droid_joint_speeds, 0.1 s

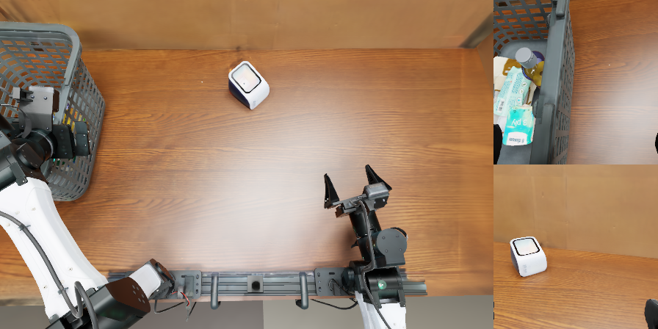R joints 3 0 1 -2 -8 -1, 242 -212 200, 98 20 0, 20 -98 1, 98. L joints 37 78 85 -55 18 31, 323 417 307, 69 13 -71, 2 -99 -16, 97. Camera 29 34 896, 33 -1 -95, -2 -100 0

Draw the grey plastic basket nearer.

[0.00, 0.00, 0.00, 0.00, 0.00, 0.00, 0.00, 0.12, 0.39, 0.44, -0.33, 0.17, 0.13, 0.01]
